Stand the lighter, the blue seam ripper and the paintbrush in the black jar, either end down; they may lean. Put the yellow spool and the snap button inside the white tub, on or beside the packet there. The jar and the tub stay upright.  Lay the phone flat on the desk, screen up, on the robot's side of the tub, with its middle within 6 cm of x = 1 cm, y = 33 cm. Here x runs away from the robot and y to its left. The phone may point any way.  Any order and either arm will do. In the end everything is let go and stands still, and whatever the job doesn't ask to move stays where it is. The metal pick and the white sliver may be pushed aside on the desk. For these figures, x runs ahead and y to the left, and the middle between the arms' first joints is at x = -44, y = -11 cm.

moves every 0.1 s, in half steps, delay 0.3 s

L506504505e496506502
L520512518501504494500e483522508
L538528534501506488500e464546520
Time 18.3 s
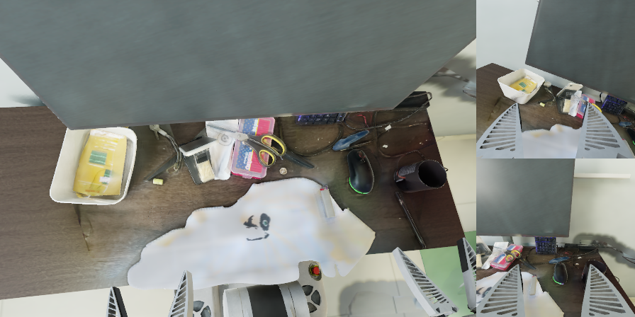C572 R605636255489536592599500512119e603595091 L480637240493536593592466521119e510596081

L561542551500510484500e446566534
L581554565498516484500e428582552
L592562575494522485500e414594573
L596570579491526491500e401594594
L588576582488528499500e391586615
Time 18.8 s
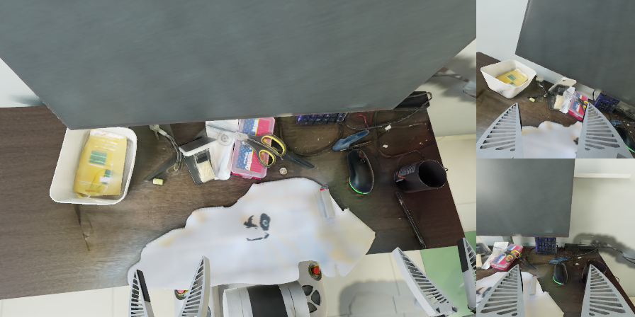C572 R605636255489536592599500512119e603595091 L490645248501537593589457516119e502605086

L568582580483528506500e385574632
L538582579480526516500e383554646
L501578579481522526500e385530652
L459568578482518534500e389506651
L417552575482512538500e397484646
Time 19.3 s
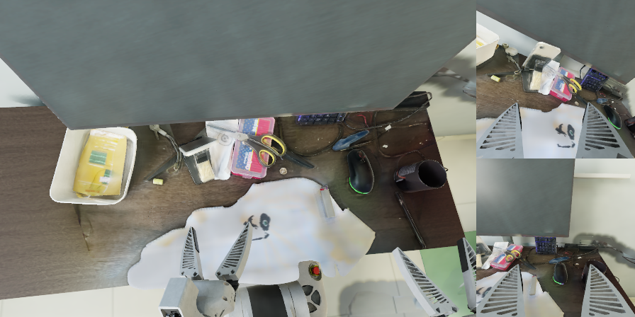C572 R605636255489536592599500512119e603595091 L511666266523549584589454503119e477624111

L385532574484506538500e407466633
L368512570486502539500e419454616
L362494561488498535500e433448597
L374480552493496529500e448450575
L399478539495496524500e462458552
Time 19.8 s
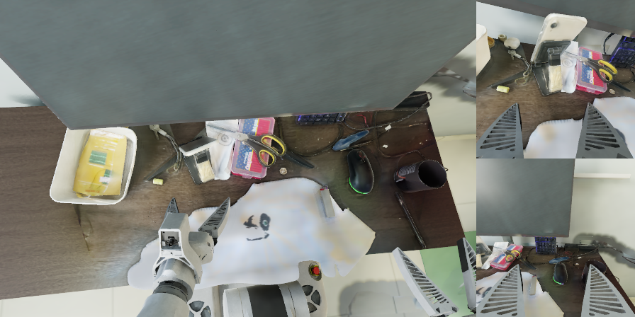C572 R605636255489536592599500512119e603595091 L496682282515569571598480499119e452624145

L437484521496498514500e478474532
L473490509e491488513
L492496503
hold
hold
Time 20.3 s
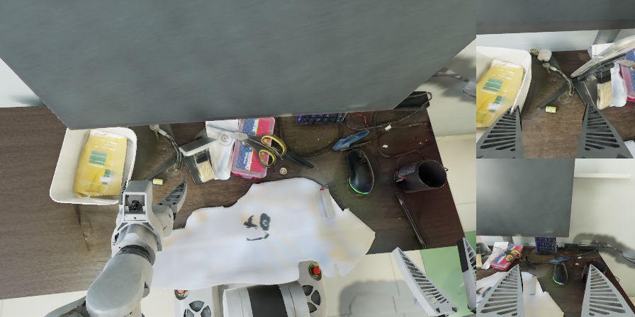C572 R605636255489536592599500512119e603595091 L473679291500574567600499502119e442615160

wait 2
L500474500
L500446500
L504428504
L506428505e476468521
L504456504e474466513
L487480507
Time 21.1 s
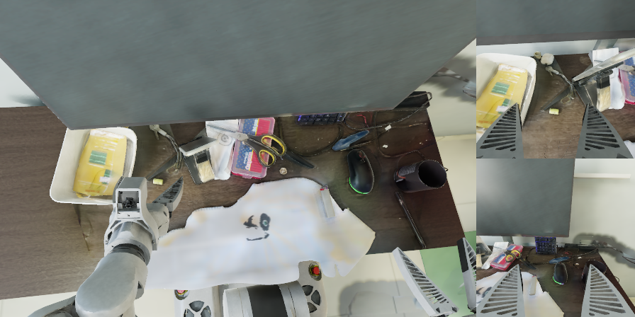C572 R605636255489536592599500512119e603595091 L471672291499575566600499502119e441614161

L498494502
L502496502
L502496502
L502496502
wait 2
L502500500500500500460
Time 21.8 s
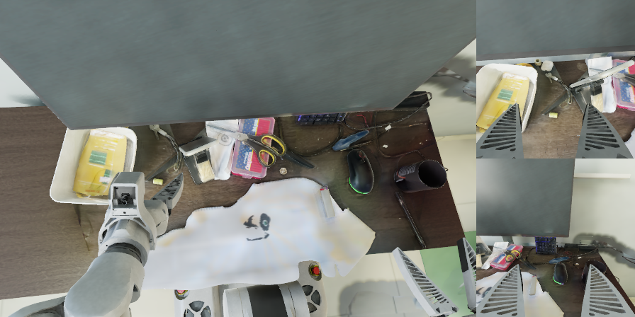C572 R605636255489536592599500512119e603595091 L472665291499575566600500502119e439610163

L504502500500500500460
L508512503500500500460e484478502
L508522503500500500460e482474502
L496536502500500502470
L494556499500502500494
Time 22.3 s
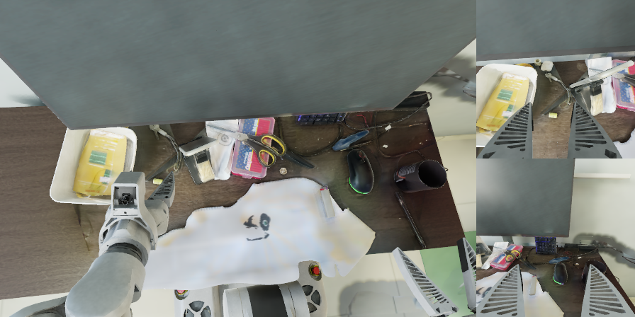C572 R605636255489536592599500512119e603595091 L473666291499575566600499502070e438610163

L496566498
L494564497
L496540498498502500500
L494532501
L491534505
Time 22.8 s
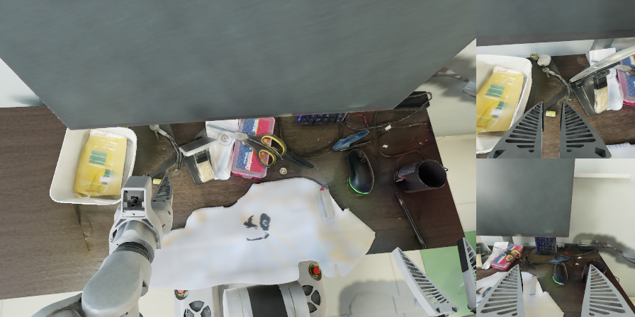C572 R605636255489536592599500512119e603595091 L473676292500574567600500500033e436608162

L493534505
L495524506
L497518506
L497516506
L500516504
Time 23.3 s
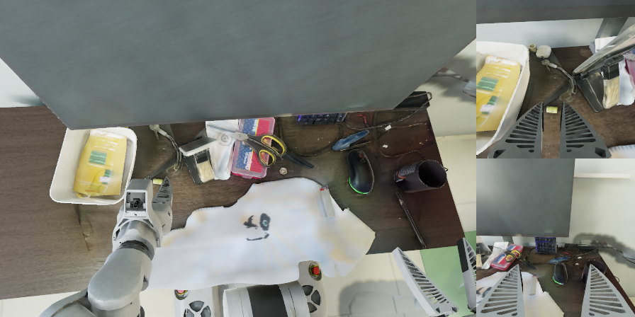C572 R605636255489536592599500512119e603595091 L472685293501575567600500500033e437608162

L500514504
L500514504
L500514504
L500512504
L500506502
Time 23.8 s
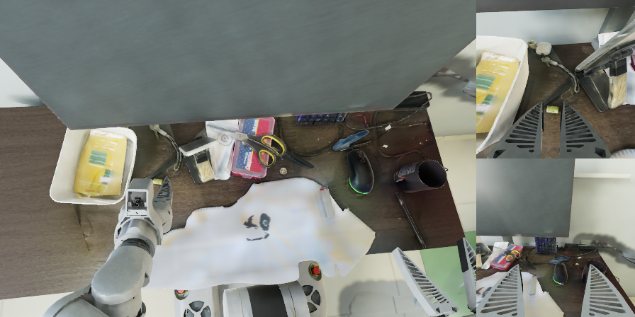C572 R605636255489536592599500512119e603595091 L472688294500575567600500500033e437609163

L500500500
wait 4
L500504500500500500494
L500506500500500500494
L500504500
L500504500
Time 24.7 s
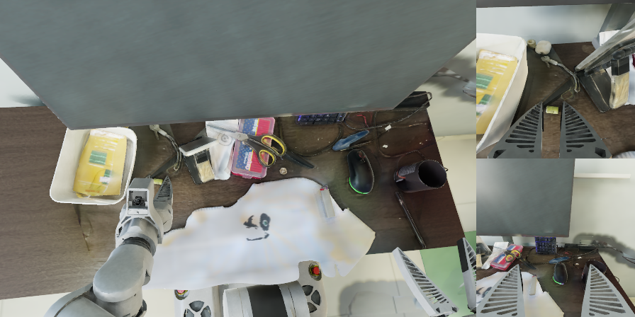C572 R605636255489536592599500512119e603595091 L472689294501575567600500500032e438609164

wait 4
L500502500500500500495
L500500500500500500495
L500500500500500500490
L500500498500500500490
L500500498500500500490
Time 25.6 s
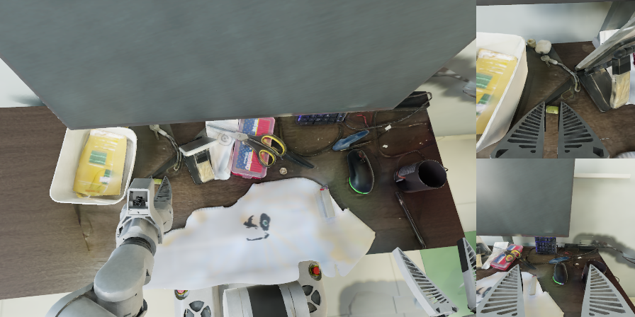C572 R605636255489536592599500512119e603595091 L472690294500575567600500500024e438609164

L500500500500500500495
L500500500500500500495
L500500500500500500495
L500500500500500500505
hold
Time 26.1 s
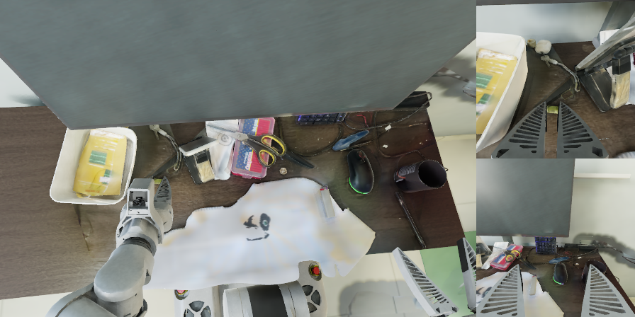C572 R605636255489536592599500512119e603595091 L472690294500575567600500500021e438609164

hold
L500470500
L500442500500502500500
L504412500498510502500
L504398498498514504500
L487394507498520504500
L477404508496524504500
L450426513496524504500e452388517
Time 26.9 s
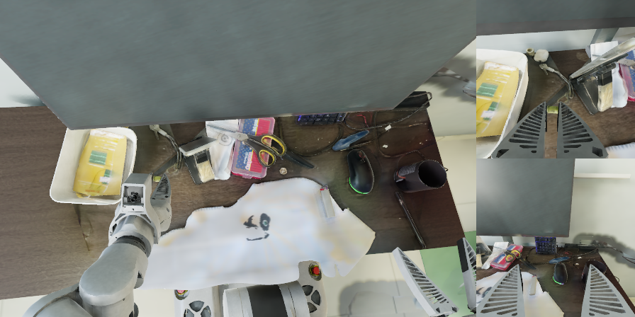C572 R605636255489536592599500512119e603595091 L473677294504575566600499496021e435604165

L434446517496524504500e455376511
L409458522499520508500
L411464524499518506500
L417478521498518502500
L417478525498518502500
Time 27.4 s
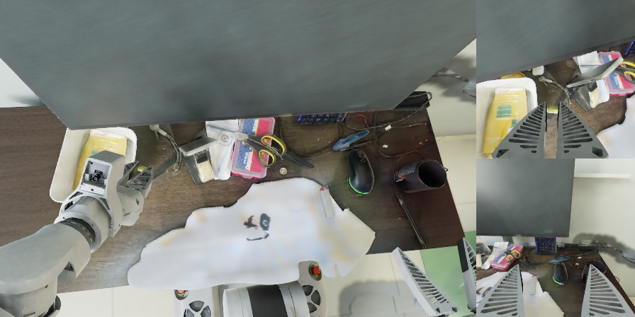C572 R605636255489536592599500512119e603595091 L466660295517579559596499474021e426584169

L419484527500516502500
L424484532502514500500
L442508532502510500500
L460526536502508500500
L491540531
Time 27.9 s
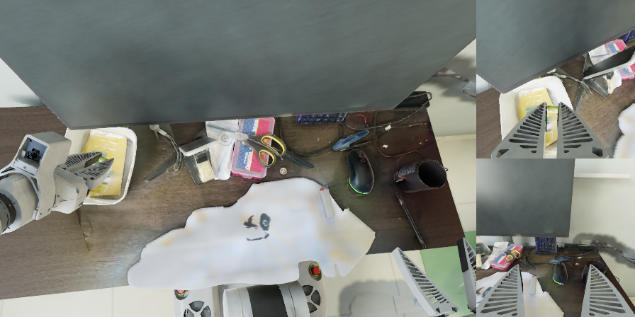C572 R605636255489536592599500512119e603595091 L446660298526581552590499457021e424571174

L507536529
L510536519
L503522512
L503516512
L501518512
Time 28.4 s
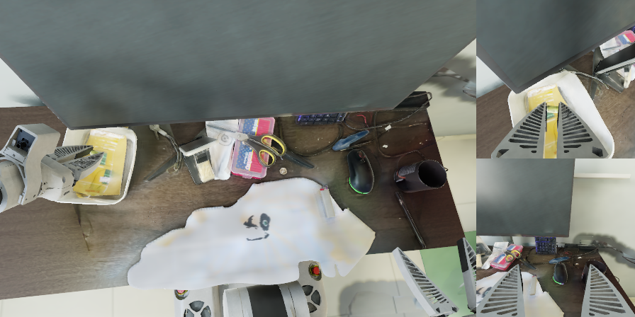C572 R605636255489536592599500512119e603595091 L441668304528581551588499452021e427574182

L501520510
L501516510
L501512508
L499510508
L497510508
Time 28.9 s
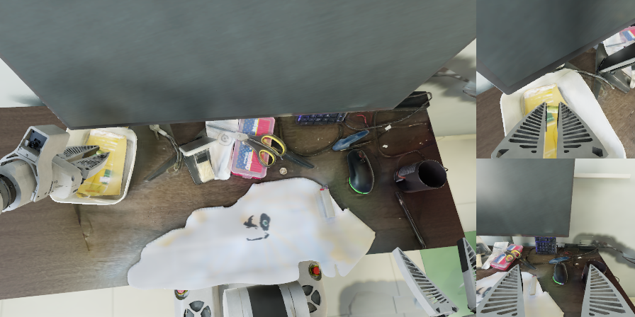C572 R605636255489536592599500512119e603595091 L442674306528581551588499452021e428577184

L499510508
L499508506
L497504506
L496502504
L498500504
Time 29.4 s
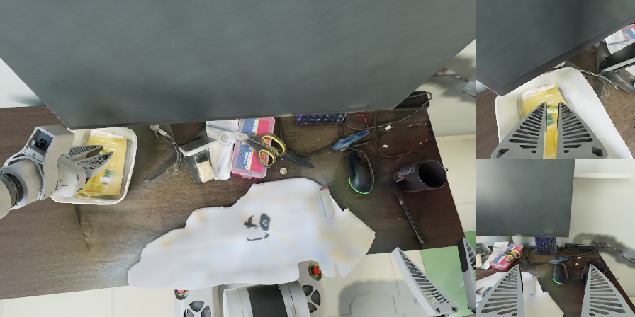C572 R605636255489536592599500512119e603595091 L442677307529581551588499452021e429579186

L498500504
L496500502
L496500502
hold
hold
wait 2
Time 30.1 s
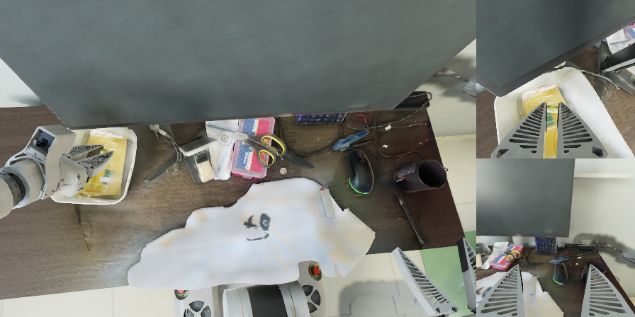C572 R605636255489536592599500512119e603595091 L442677308528581551588500452021e430579186

L500500500500500500514
L500500500500500500514
L500500500500500500509
hold
hold
hold
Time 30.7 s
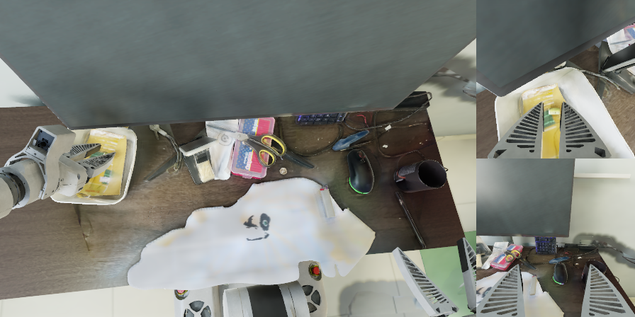C572 R605636255489536592599500512119e603595091 L442677308528581551588500452033e429579186

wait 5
L491460487
L485418472
L476404459
L473412451
L502446448498496502500
L534476447498494502500
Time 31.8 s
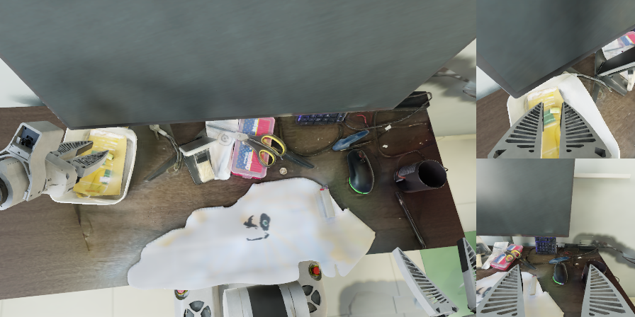C572 R605636255489536592599500512119e603595091 L440666305528580552588500452033e427574181

L556508452496494502500
L562516463496492502500e499526474
L568516467496492500500e502540482
L581530461492494497500
L578522464494494499500
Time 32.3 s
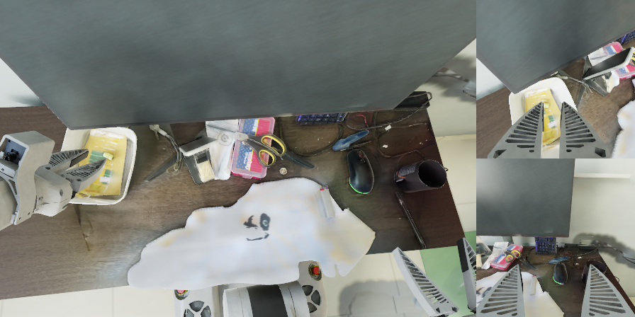C572 R605636255489536592599500512119e603595091 L446653297525580555590502457033e423567170

L576510472498494500500
L576514472498494500500
L577514472496494498500
L579510475496494498500e509530511
L579506480498494498500e506516515
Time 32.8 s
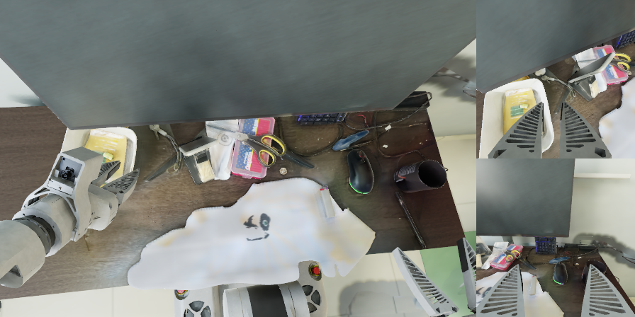C572 R605636255489536592599500512119e603595091 L463655291520581556593501464033e424577168

L565496493502492500500
L571498494502494500500
L577502492502494500500e509510527
L577500496502492498500e507498531
L564494505504490500500
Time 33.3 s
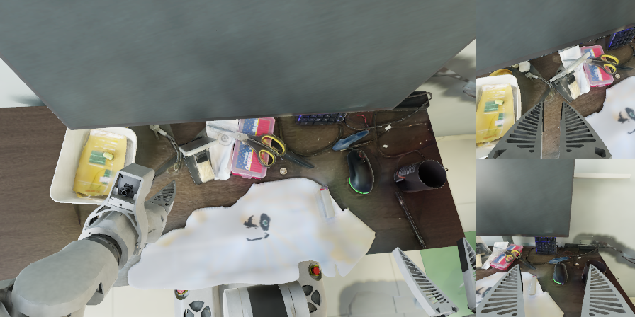C572 R605636255489536592599500512119e603595091 L481658285517582555596500471033e427586171

L568498505504492500500
L578502505502494498500e512486552
L578504507502494496500e498426570
L555486528506490499500
L552474540508488501500
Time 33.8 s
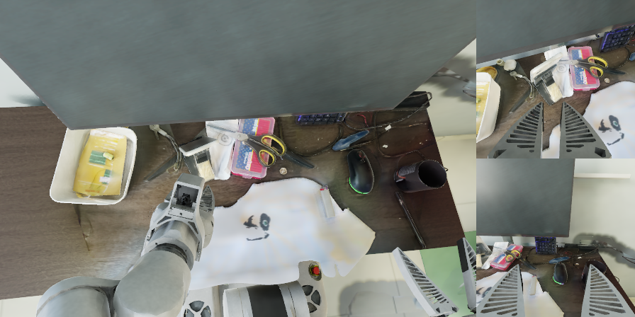C572 R605636255489536592599500512119e603595091 L500662283513582556597500478033e431589180

L557472549510488501500e541370619
L563474553512486501500e568366628
L568480558512486501500e592378629
L567484566512486501500e611396621
L569482570512490501500e618422599
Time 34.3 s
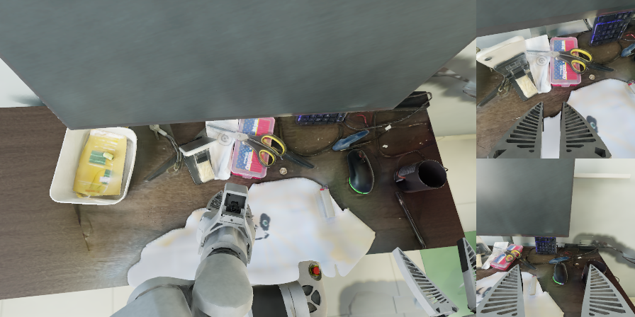C572 R605636255489536592599500512119e603595091 L517670280510584553599499483033e436571201

L578484561510494499500
L576506537506494501500
L570526522502494500500e602492545
L570516526502496500500
L560514521502496498500
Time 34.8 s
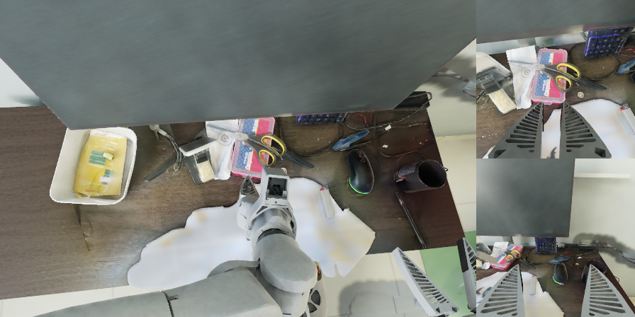C572 R605636255489536592599500512119e603595091 L532672291504582558600500494033e459556223

L547518511
L526512505e547486511
L522510504498498500500e549478509
L528496517
L529500513502498498500
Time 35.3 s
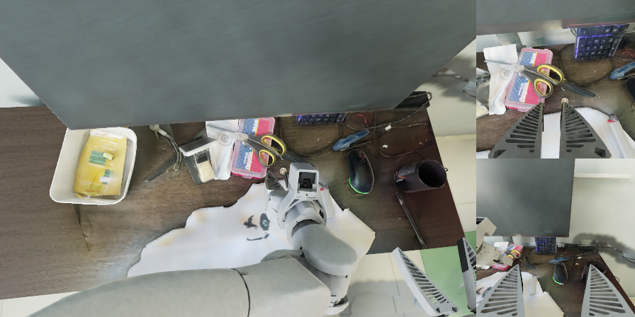C572 R605636255489536592599500512119e603595091 L545676295501581559600500498033e476557230

L522504504e542488505
L516506502e544478503
L521494512
L519496510502500500500
L515504506e538486500
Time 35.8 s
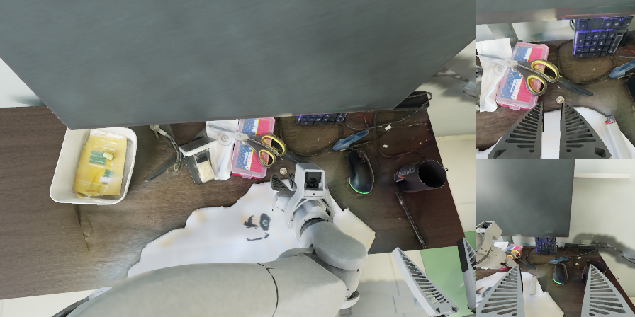C572 R605636255489536592599500512119e603595091 L549680296500582558600500501033e487554232

L516506502e542482499
L515492508
L510492505
L504498502
L504500500
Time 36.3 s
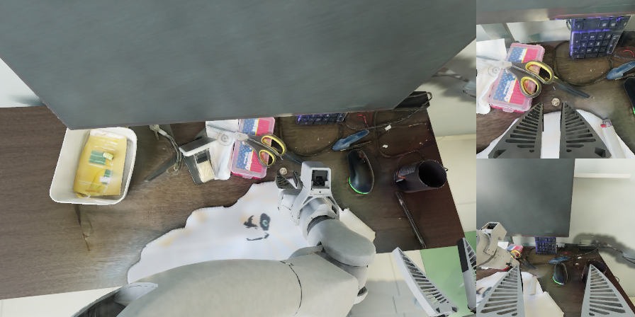C572 R605636255489536592599500512119e603595091 L552680297499581558600501501033e495551232

L504500500
hold
hold
hold
L501516510
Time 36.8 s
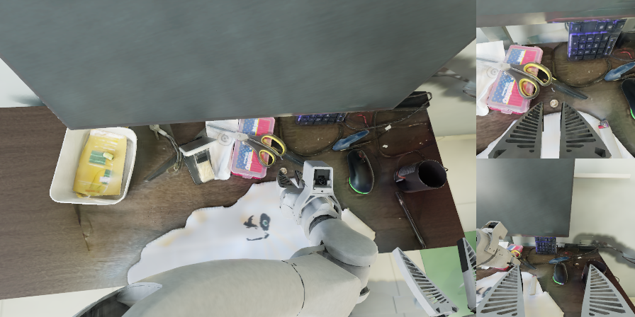C572 R605636255489536592599500512119e603595091 L552680297500581559600500501033e496550232

L502528518
L500532514498498500500
L502520504e530498497
L502518502e535492496
L508506515
L505508513
L501514506
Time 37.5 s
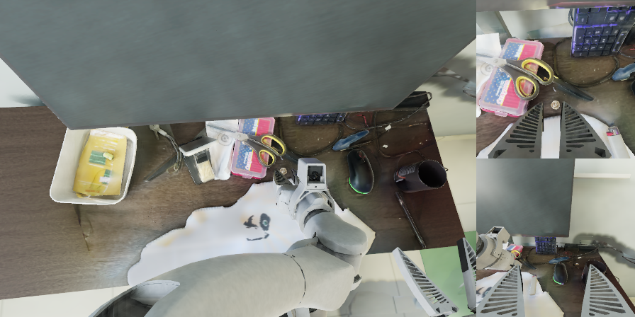C572 R605636255489536592599500512119e603595091 L552685300499582558600500502033e499553232

L502516502e520502498
L502516502e523500496
L507506509
L503506508
L500506500
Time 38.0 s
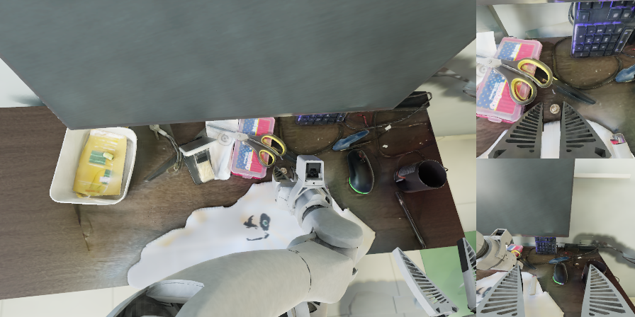C572 R605636255489536592599500512119e603595091 L552688303499582558600500502033e503553231

L500506496
L500504496
L500504496
L500504496
L500504496
L500502496
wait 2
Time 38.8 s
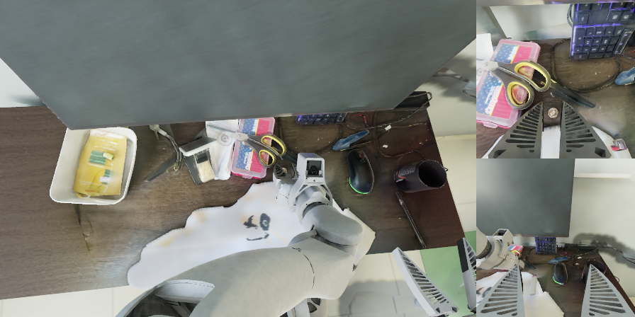C572 R605636255489536592599500512119e603595091 L553689304499581559600500502033e505554231

L500502498
L500504496
L500504498
L500504500
hold
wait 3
